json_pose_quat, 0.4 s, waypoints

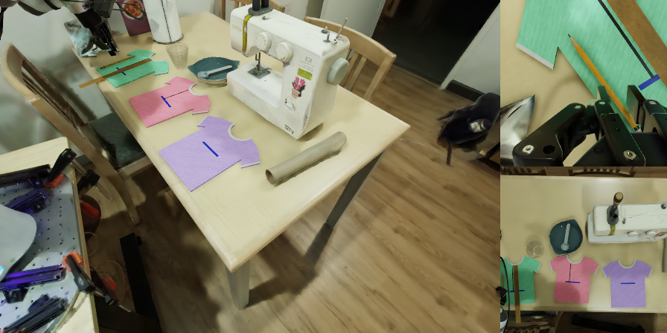R 368 719 64, 20 6 -98, -37 -92 -13, 24. Camera 351 -428 552, 32 53 -78, 86 -50 1
{"arm": {"position": [0.368, 0.719, 0.064], "rotation": [0.050, -0.975, 0.195, -0.093], "gripper": 0.024}}

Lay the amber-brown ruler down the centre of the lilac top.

{"arm": {"position": [0.366, 0.715, 0.068], "rotation": [0.083, -0.789, 0.605, -0.065]}}
